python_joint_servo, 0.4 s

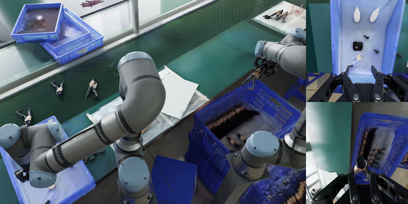R joints -116 -102 -108 -57 109 31, 471 -552 151, 19 28 -94, -81 -51 -31, 42. L joints 1 -80 -128 -62 90 64, 124 657 141, 0 0 -100, 45 -89 0, 74. Camera -396 299 1096, 64 -16 -76, -24 -97 0
right.servo_j([-2.017, -1.787, -1.880, -1.000, 1.911, 0.546])
right.gripper.move(0.042)
left.servo_j([0.024, -1.404, -2.235, -1.076, 1.574, 1.122])
left.gripper.move(0.074)

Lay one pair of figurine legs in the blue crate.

right.servo_j([-2.092, -1.734, -1.951, -0.984, 1.957, 0.706])
right.gripper.move(0.002)
